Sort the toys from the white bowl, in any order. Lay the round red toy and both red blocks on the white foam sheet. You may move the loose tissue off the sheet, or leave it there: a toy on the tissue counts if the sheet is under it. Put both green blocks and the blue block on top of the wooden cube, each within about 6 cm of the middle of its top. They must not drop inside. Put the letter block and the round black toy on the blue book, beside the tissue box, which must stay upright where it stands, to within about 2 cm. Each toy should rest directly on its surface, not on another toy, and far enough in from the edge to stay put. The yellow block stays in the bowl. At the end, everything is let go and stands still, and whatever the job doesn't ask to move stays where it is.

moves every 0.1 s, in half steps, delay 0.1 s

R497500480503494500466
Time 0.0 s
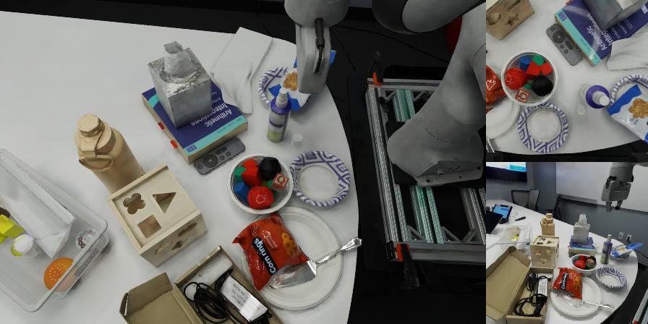C563 R527612356502600499505501600079e640525351

R492502460503488500466
R483512417510466497483
R474522381513446495500
R470550363517426490500
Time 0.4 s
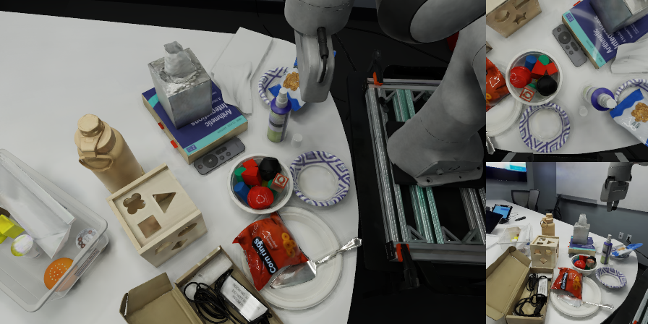C563 R526612350502600502497498600043e639525352

R464574364520414485500
R466606390524408480500
R467626415526406477500
R471648440524406473500
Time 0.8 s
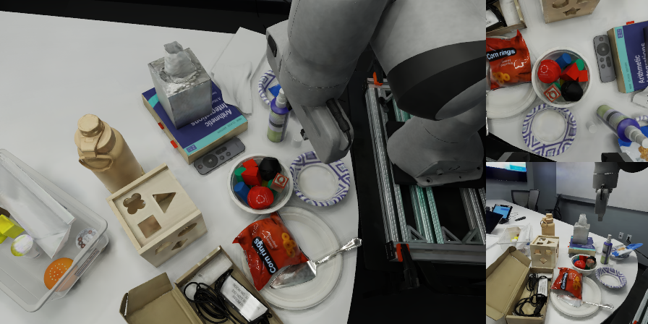C563 R524620331502599513456489589046e628521352

R475662455524406470500
R479674471520414468500
R483682478518420468500
R487670491513446475500
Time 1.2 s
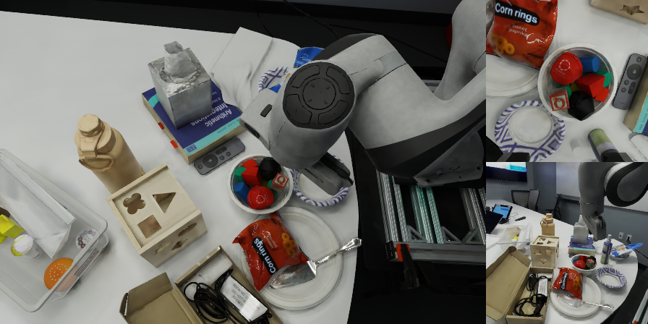C563 R522642326505596528420487559046e605519348

R490654497506468482500
R489618505503486490500
R487586511501494496500
R489550509
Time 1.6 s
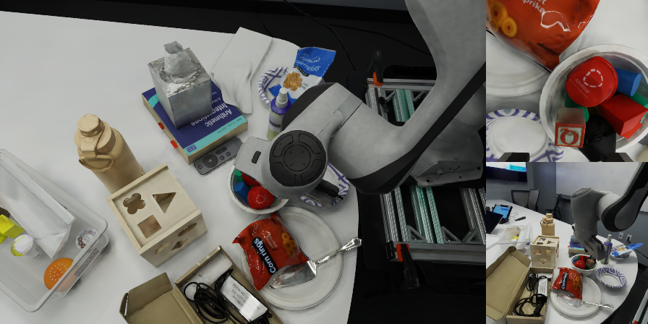C563 R522662325507594532410493543046e583522344

R488526506
R490512503
R493506503
R495506504
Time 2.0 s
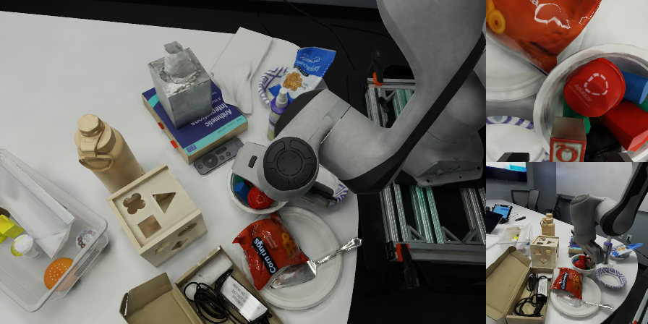C563 R521667326508594532409494542046e577525344

R495508504
R496508502
R498508503
R499508502
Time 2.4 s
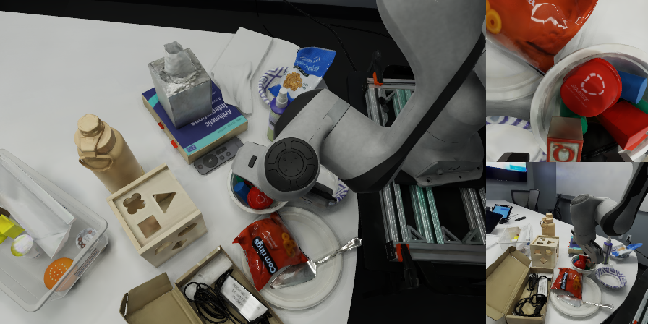C563 R521667326507594533409492541045e577525344

R499506502
hold
hold
hold
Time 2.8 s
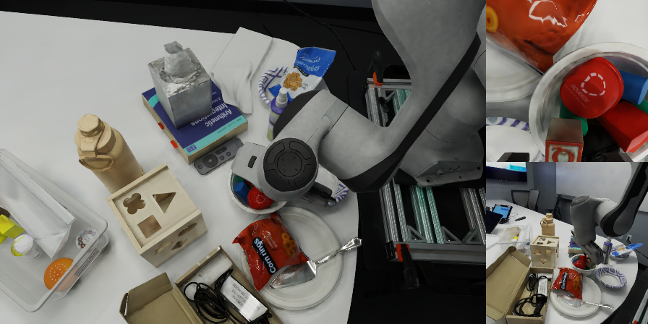C563 R521668326508594533409493542045e576525344

hold
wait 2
R502510501
R502522504
R504532508
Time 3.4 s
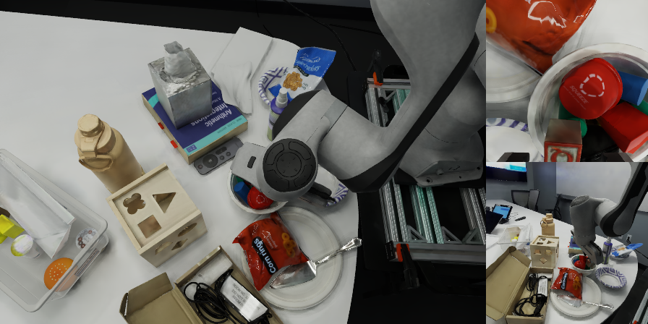C563 R520668326507594533409492541045e575526344

R505540511
R505540511
R503536510
R501530506
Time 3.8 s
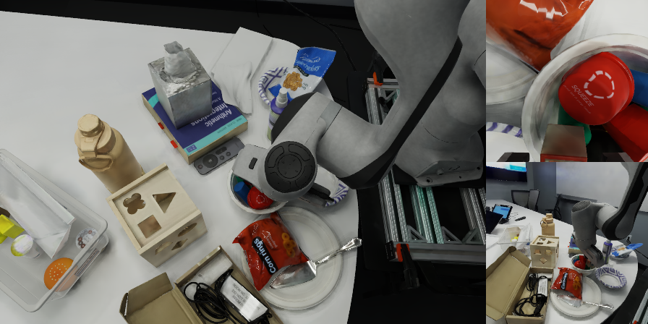C563 R521673328507594533409492541045e572527344

R499524504
R499514502
R500508500
hold
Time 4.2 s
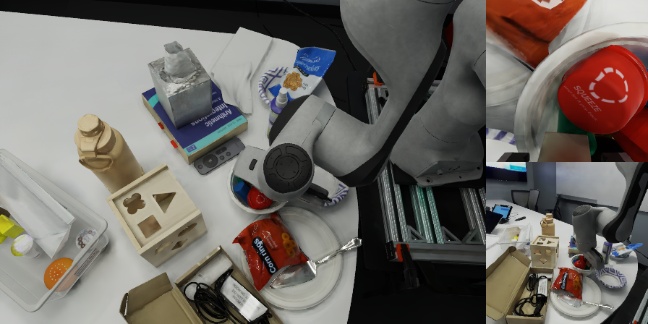C563 R521677329508594533409493542045e568529344

hold
hold
hold
hold
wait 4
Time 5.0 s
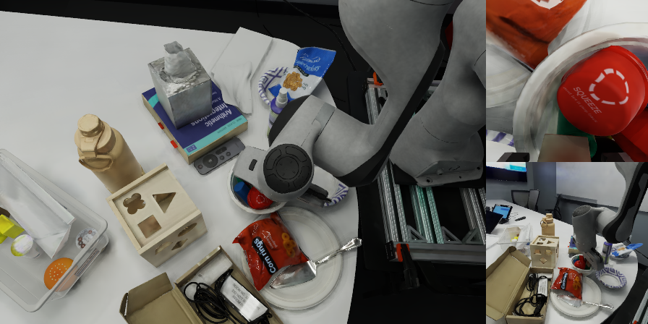C563 R521677329508594533409493542045e567530344

hold
hold
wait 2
R500500500500500500495
R500500500500500500495
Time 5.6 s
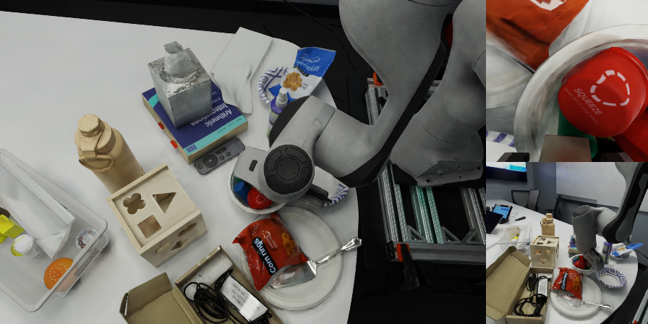C563 R521677329507594533409493542043e567530344

R500500500500500500489
R500500500500500500489
R500500500500500500489
R500500500500500500489
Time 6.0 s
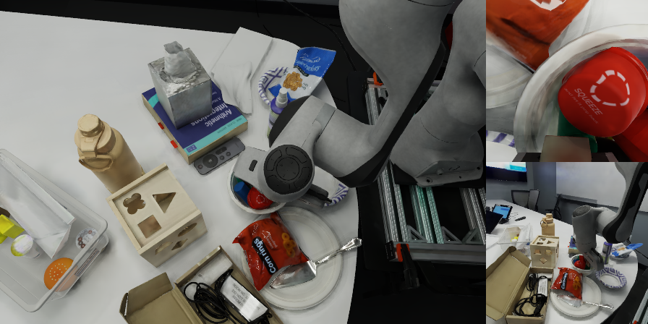C563 R521677329507594533409493542029e567530344

R500500500500500500495
R500500500500500500495
R506486502500500497495
R513472506501498496505
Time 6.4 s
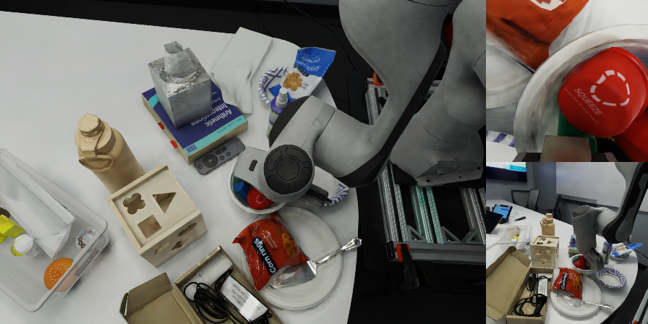C563 R521677329507594533409493542028e568529344

R513454506
R513438506
R510406507
R510382510
R496370527500500500500
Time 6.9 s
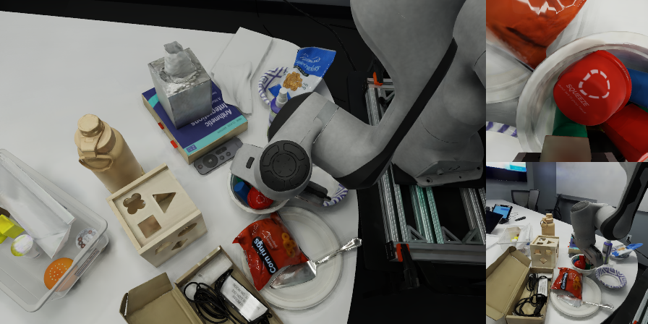C563 R520673329508594533409493541028e571528344

R484368543
R481382555
R483400559
R491426547
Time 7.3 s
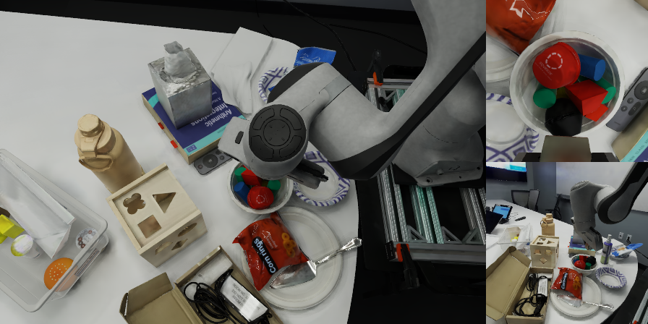C563 R514654333506594534409491541028e586521347

R494446535
R503466520496502495500
R510480510496502495500
R514488505496500495500
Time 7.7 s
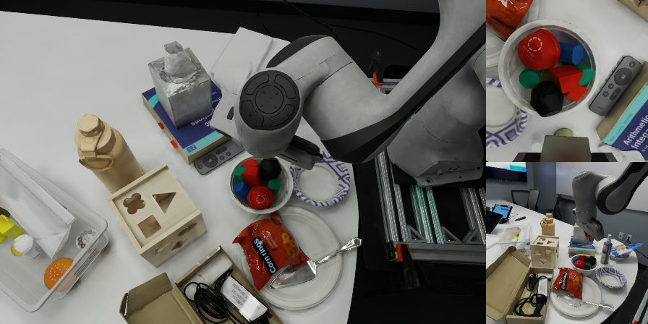C563 R511647338505594534410490541028e592520348

R514488505496500495500
R514488505496500495500
R514488505496500495500
R514488505
R511490505
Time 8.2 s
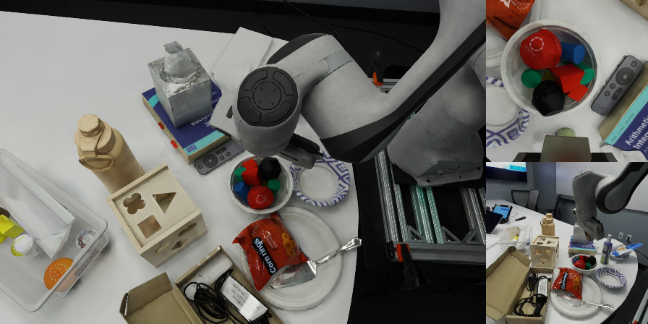C563 R511647338506594533410491542028e592520348

R510494503
R510498500
R508502499
R507504497
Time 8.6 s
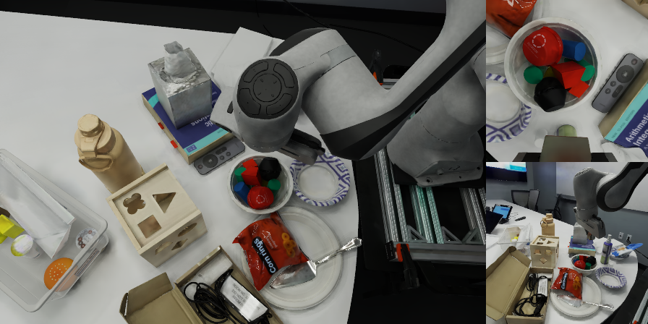C563 R512645338507594533409493542029e594519348

R503504500
hold
hold
hold
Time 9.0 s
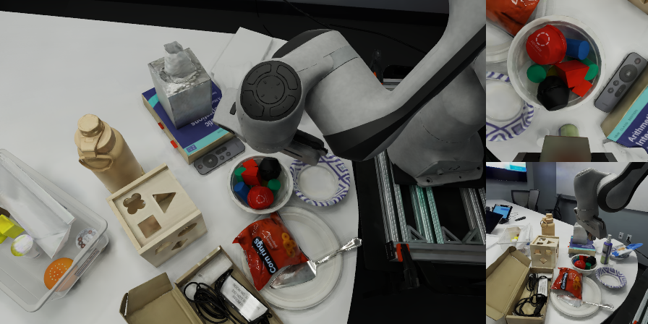C563 R513646338508594533409493542029e595519348

hold
R497500498
R497500498
R497500498
R497500498
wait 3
R481502509498496499500
R466502520497490498500
R428504542495470494500
R396506563491452491500
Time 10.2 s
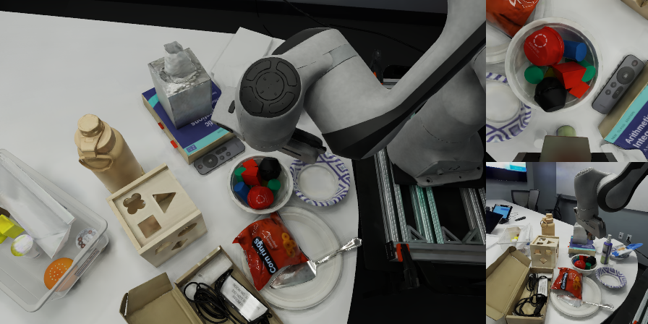C563 R511645339506595532408493539029e594520349

R367520580488434489500
R352538586489420487500
R354570585492414487500
R358596578494410488500
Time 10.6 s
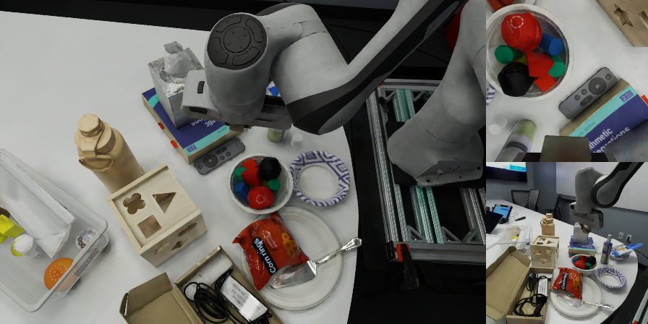C563 R496644349499597525400497508028e587521351

R380634565495418489500
R400660554499428492500
R429662541500452493500
R449654530502472494500
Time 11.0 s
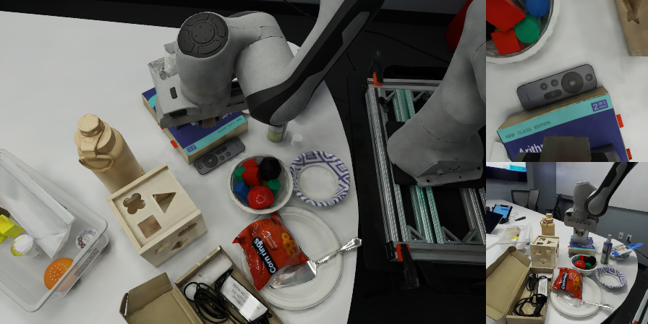C563 R482655358493598520404499472028e570527356

R463620521503484495500
R471588516507490497500
R476552513507492500500
R480530510507494500500
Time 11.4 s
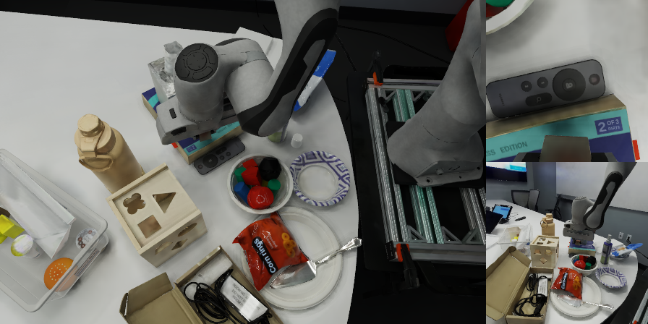C563 R477674361494598517407501463028e555538359

R485518507507496500500
R488514506507496500500
R490516507507496500500
R491516509507496500500
